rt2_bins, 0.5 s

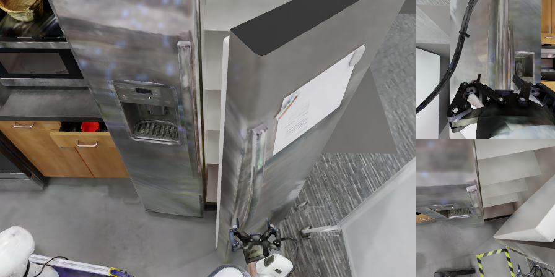R 719 241 311, -13 93 -35, -99 -14 0, 89. Camera 628 -112 1327, -7 52 -85, 99 13 0

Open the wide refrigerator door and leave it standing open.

0 128 127 127 127 129 127 0
